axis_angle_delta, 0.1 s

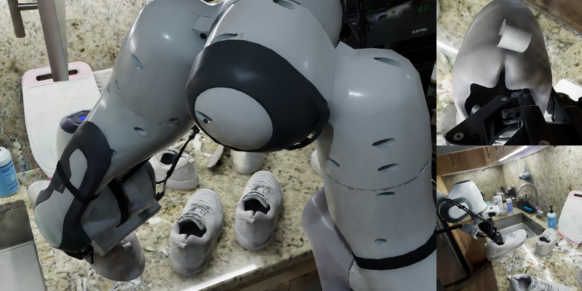R 507 96 143, 18 -3 -98, -2 100 -3, 19. Camera -130 476 883, 53 -63 -57, -77 -64 0

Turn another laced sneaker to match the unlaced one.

position: 1.2 -0.5 -0.1; rotation: -0.03 -0.02 -1.00 12.0; gripper: 0.0
